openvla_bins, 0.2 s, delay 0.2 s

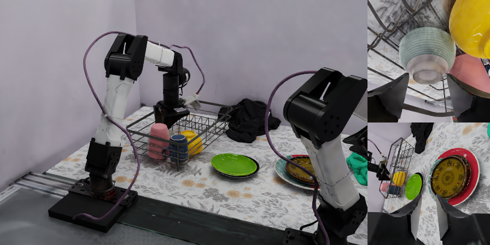R 455 54 916, -14 -12 98, 66 73 19, 26. L -79 16 1256, 0 92 39, 40 36 -85, 66. Camera 579, 0 -92 -38

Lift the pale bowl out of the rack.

128 128 128 128 128 128 74 128 128 128 128 127 128 187
